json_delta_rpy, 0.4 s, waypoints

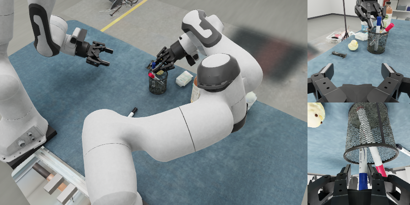R 527 13 121, -60 53 -60, -66 -75 0, 30. L 462 233 106, 52 -78 -34, -83 -56 0, 85. Camera -171 -520 889, 52 40 -75, 61 -79 0

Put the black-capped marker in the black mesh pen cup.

{"right": {"position": {"x": 16.6, "y": -29.9, "z": 82.9}, "rotation": {"roll": -0.5, "pitch": -1.6, "yaw": 2.1}, "grip": 0.83}, "left": {"position": {"x": 0.1, "y": 0.1, "z": 0.0}, "rotation": {"roll": 0.0, "pitch": -0.1, "yaw": 0.0}}}
